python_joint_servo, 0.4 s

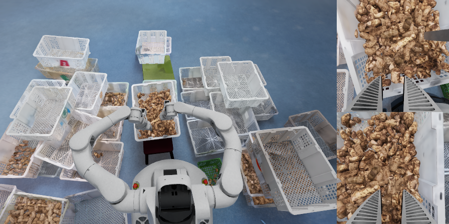R joints 42 -21 -105 -79 151 -25 -56, 629 24 461, 37 12 -92, 8 -99 -10, 47. L joints -43 55 101 -104 -153 43 60, 525 160 478, 21 -10 -97, -13 -99 7, 48. Camera -90 25 1659, 54 -2 -84, -5 -100 0
right.servo_j([0.725, -0.367, -1.835, -1.376, 2.635, -0.438, -0.969])
right.gripper.move(0.047)
left.servo_j([-0.753, 0.957, 1.761, -1.807, -2.666, 0.754, 1.053])
left.gripper.move(0.048)

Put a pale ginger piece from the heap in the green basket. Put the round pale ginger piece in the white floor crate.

right.servo_j([0.751, -0.286, -1.895, -1.241, 2.704, -0.481, -0.924])
right.gripper.move(0.049)
left.servo_j([-0.846, 0.908, 1.883, -1.756, -2.706, 0.757, 0.987])
left.gripper.move(0.049)
